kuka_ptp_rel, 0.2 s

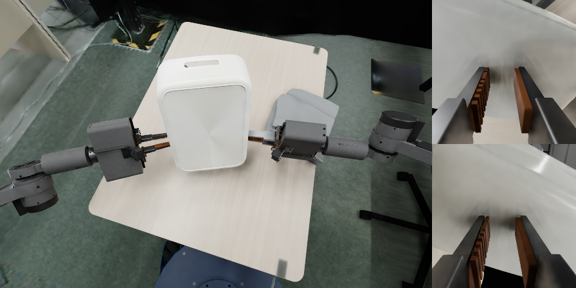R joints -1 51 -72 3 -45 -39, 523 -87 124, 19 98 -9, -3 10 99, 18. L joints 9 36 -90 -9 -35 9, 509 133 130, 30 -94 -16, -64 -8 -76, 17. Base. Head 0 67. Camera 302 0 595, 39 1 -92, 0 -100 -1

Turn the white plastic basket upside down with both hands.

R: PTP_REL {A1 -0.04, A2 -1.78, A3 -2.69, A4 0.50, A5 4.10, A6 5.97}
R: GRIP(17.0)
L: PTP_REL {A1 -1.56, A2 0.67, A3 -0.50, A4 3.37, A5 3.96, A6 -10.68}
SET_base({forward 0.1, left 0.0, turn_left -0.05})
